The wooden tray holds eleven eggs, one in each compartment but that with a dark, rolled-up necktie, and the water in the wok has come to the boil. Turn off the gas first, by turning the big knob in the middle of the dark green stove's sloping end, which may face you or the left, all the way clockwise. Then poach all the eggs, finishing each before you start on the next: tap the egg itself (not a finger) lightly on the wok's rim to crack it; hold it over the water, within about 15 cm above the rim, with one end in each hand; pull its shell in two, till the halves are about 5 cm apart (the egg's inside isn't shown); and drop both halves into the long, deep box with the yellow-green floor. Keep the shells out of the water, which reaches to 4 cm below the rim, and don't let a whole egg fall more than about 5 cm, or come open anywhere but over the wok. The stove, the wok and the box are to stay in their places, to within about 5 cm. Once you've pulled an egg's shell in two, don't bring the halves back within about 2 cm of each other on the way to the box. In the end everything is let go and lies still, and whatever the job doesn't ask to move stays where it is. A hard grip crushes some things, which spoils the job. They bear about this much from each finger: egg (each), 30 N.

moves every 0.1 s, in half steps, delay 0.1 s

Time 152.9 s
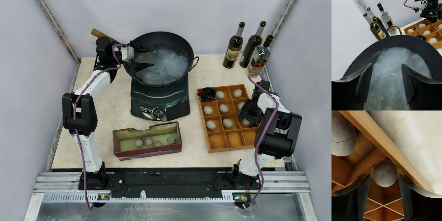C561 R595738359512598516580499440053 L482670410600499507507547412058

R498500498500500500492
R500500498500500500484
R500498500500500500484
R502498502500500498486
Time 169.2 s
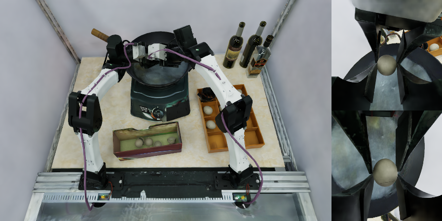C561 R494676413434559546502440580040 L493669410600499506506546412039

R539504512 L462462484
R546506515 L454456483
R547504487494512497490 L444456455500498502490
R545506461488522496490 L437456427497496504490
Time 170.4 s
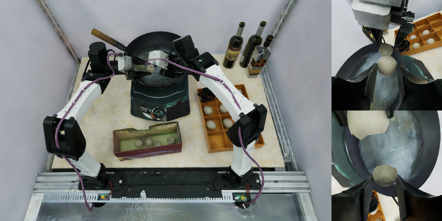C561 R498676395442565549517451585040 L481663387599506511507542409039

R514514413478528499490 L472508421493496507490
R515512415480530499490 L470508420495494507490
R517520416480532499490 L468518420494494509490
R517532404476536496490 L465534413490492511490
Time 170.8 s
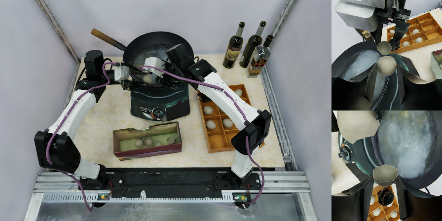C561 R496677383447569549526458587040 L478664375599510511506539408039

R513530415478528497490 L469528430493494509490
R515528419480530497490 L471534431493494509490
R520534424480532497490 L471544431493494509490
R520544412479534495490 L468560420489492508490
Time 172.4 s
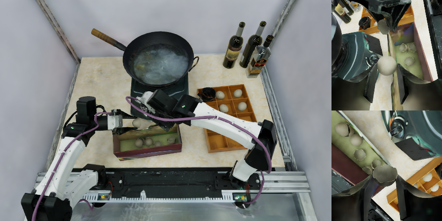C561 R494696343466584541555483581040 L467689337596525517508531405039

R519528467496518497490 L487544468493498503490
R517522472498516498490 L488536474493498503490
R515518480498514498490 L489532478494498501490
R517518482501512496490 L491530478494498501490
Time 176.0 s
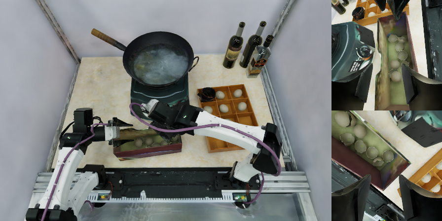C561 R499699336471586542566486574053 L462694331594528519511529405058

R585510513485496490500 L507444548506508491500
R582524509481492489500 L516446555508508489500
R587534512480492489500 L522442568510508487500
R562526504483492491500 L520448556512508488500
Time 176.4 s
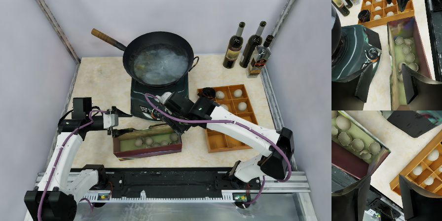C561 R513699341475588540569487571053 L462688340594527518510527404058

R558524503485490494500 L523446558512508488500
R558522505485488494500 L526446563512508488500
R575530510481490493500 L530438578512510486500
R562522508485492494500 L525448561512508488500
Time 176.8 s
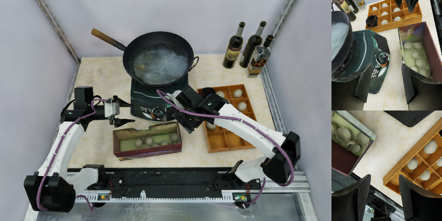C561 R523702343478591535569490571053 L464683349596524517510529405058

R558524505485490496500 L525450563512508488500
R558526503485486496500 L526450563514508488500
R572530507483488495500 L530444580514510486500
R558524505485490496500 L525454563512508490500
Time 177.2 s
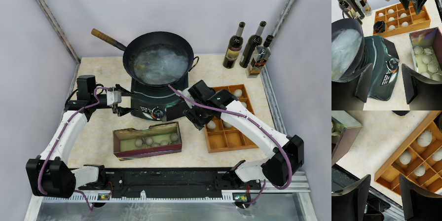C561 R534704347480593531570491571053 L467679360597519517510532406058

R554526503486488498500 L525458563512508490500
R554528503486486498500 L526456565514510488500
R568534507484488497500 L530454580516510486500
R554526506486490498500 L525464563514510490500
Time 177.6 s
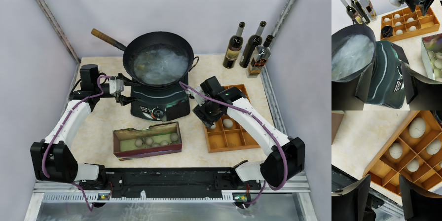C561 R545708349483595527571492570053 L470675370598515515509534407058

R552528506486488500500 L525466563514508490500
R552534504484486499500 L528462567514510490500
R566542506480488501500 L532462582516510488500
R552538504482490499500 L524472565512508490500
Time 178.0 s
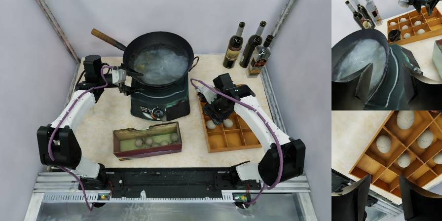C561 R555710352485595526572493570053 L473673381599511513509537408058

R546540503482488501500 L525478563512508490500
R544542503482486501500 L526474565514508490500
R554546506481488503500 L528470577516508490500
R546542505482490501500 L524478565513508492500
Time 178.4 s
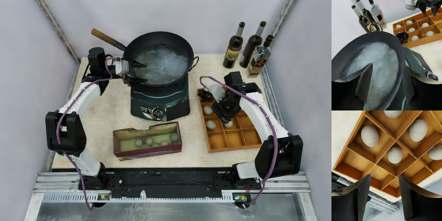C561 R565713355487597521572494570053 L476672392599506511508540408058

R524542502485488504500 L522484554511506494500
R506542501489488506500 L519480544511506494500
R500542500491490507500 L520478542511506494500
R502542502493492507500 L518482537509504493500
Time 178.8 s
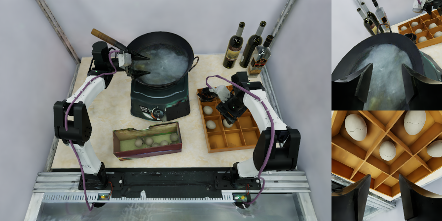C561 R571718355489598516571497570053 L479672401600503509507542410058

R499538504495492507500 L515488531507504495500
R497532504495494507500 L512488526507504495500
R495530503495494507500 L512486524507502497500
R495530503495494507500 L513486522509502497500
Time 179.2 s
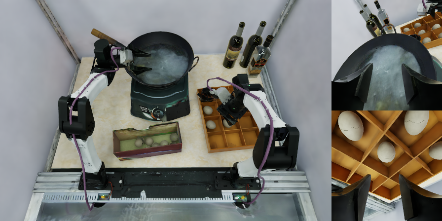C561 R573721355489598516570497571053 L480672406600501508507543410058

R496530501493494507500 L513488522507502497500
R498530502493494507500 L513490522507502497500
R496526501493494507500 L509494518
R494522499493496507500 L508494511
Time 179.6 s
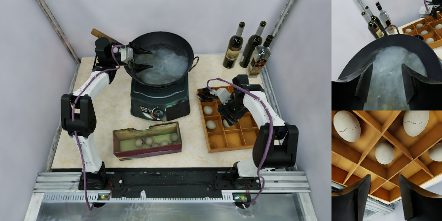C561 R574723356489598516570497571053 L481671409600500507507545411058

R490518496493496507500 L507492507
R490518496493496507500 L507490505
R490518496493496507500 L507490505
R490518496493496507500 L507490505
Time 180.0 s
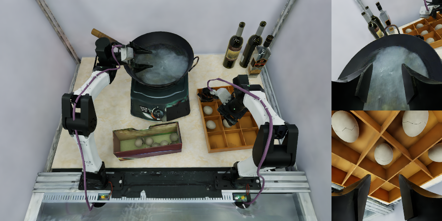C561 R574724356489598516570497571053 L481671409600499507506545411058

R490516496495496507500 L505492507
R494510497497496506500 L503498505
R496502499 L501502504
L499504504
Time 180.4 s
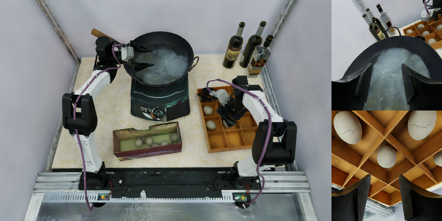C561 R573726356486598513569501572053 L482670409600499506506547412058

hold
hold
hold
hold
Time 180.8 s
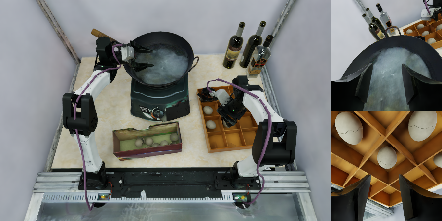C561 R573726356485598513568501573053 L482670410600499506506546412058

hold
R502510502500498498500
R503520505500496498500
R503534505
R504544503498494500500
R504542503
R503528505
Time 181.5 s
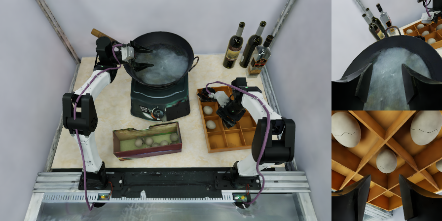C561 R573730356485598511567502574053 L482670410600499506506546412058

R501522504
R499520504
R500522502
R500524500
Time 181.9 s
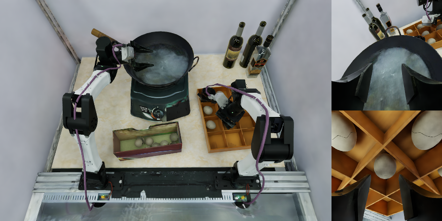C561 R573734356485598512566501575053 L482670410600499506506546412058

R500524500
R500522500
R500516500
R500510500
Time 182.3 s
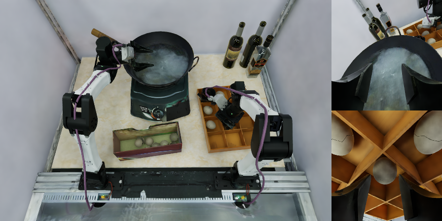C561 R573737357485598512566501575053 L482670410600499506506546412058

R500506498
R500506498
R501506496
R503504496
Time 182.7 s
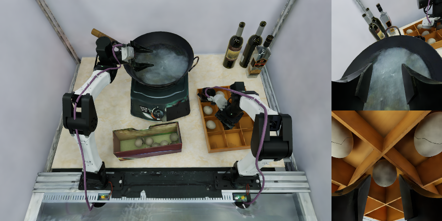C561 R573737357484598512566501575053 L482670410600499506506546412058

R503502496
R503502496
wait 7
R502500498500500498492
R502500498500500498492
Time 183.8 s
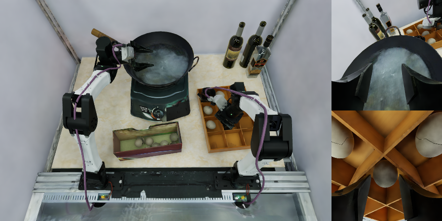C561 R573738356484598512566502575052 L482670410600499506506546412058

R502500500500500498484
R499496504502500500484
R497496504502500500487
R495496503502500502489
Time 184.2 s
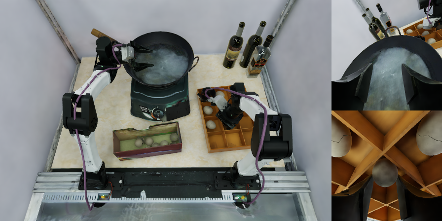C561 R573738356485598512566501575041 L482670410600499506506546412058

R495496503502500502492
R497496504502500502492
R497482504
R497470504
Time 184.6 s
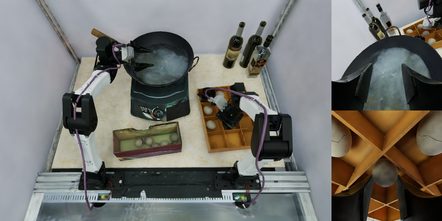C561 R573738356485598511566501575041 L482670410600499506506546411058

R497440504
R497412508
R490378515508500503490
R482360513510500504490
R451360513511500508490
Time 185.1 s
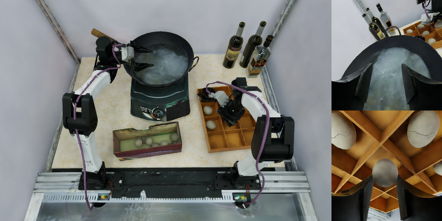C561 R574728358485598513566500575041 L482670410600499506506546411058

R425368510512500514490
R397380512515500519490
R384384516519502523490
R381386524522504526490
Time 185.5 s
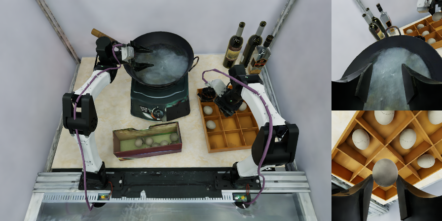C561 R564711362482596520564496577041 L482670410600499506506546411058

R378384529526506528490
R375388535528506529490
R371392536530506531490
R381408538528506529490
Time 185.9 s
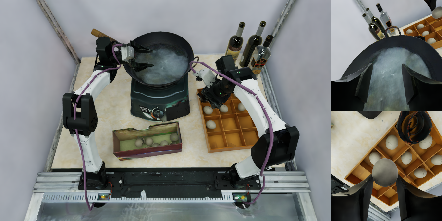C561 R547697367472591531563493577041 L482670410600499506506546411058

R392422542526508526490
R401432547526508524490
R428448543521510520490
R426446547525508520490
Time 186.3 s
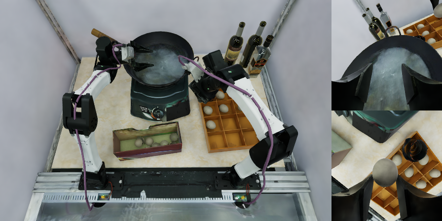C561 R532689370464585538564493577041 L482670410600499506506546411058

R419442550527508522490
R404434556533506523490
R417438550529504521490
R417440552531506523490
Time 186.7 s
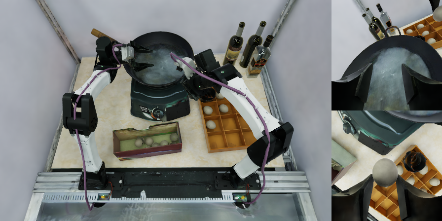C561 R522686373460581543564491576041 L482670410600499506506546411058

R419440554531506523490
R412440555530506525490
R415440551530504525490
R429450552527506522490
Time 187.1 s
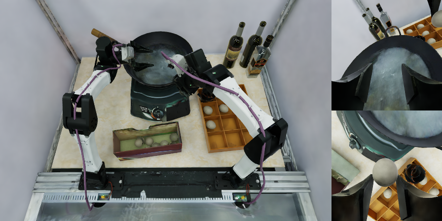C561 R513684377456575549565489575041 L482670410600499506506546411058

R445460552523506520490
R453466551522506518490
R458470546520504517490
R461468540518504515490
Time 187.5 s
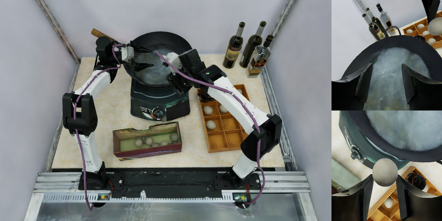C561 R507685381454572552566488574041 L482670410600499506506546411058

R464468535518504515490
R464472533516504515490
R464476533516502515490
R465478531514502512490
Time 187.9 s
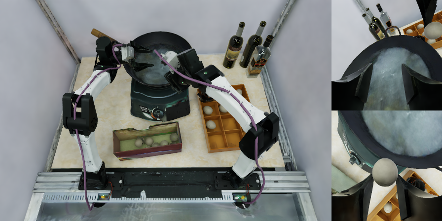C561 R505685384453569554566488574041 L482670410600499506506546411058

R468478525512502512490
R473478520511502510490
R475474518513502510490
R477470517512502512490
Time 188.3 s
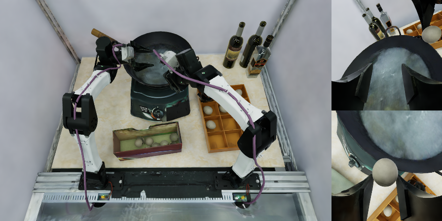C561 R504686385453569555567487574041 L482670410600499506506546411058

R477470517512502512490
R477470515512502512490
R480472513511502510490
R484478510509502507490
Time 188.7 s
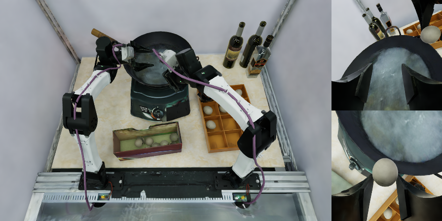C561 R503685386451566557567487573041 L482670410600499506506546411058

R493484507505502505490
R499490506
R502494502
R504496501
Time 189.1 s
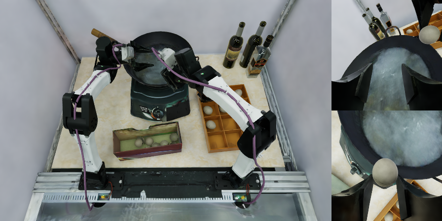C561 R501683387450563559568487572041 L482670410600499506506546411058

R504496501
R502496498
R502496498
R502496498
R502496498
R502496500
R502496500
R502496498
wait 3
R502504498
R502510498
R502516498
R502522498
R502524498
R503530496
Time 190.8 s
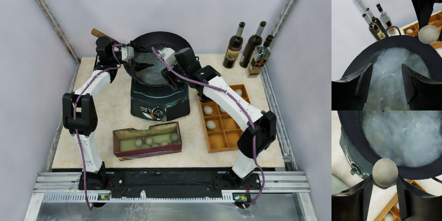C561 R501683387450563559568487572041 L482670410600499506506546411058

R501532496
R500528498
R500522498
R500520498
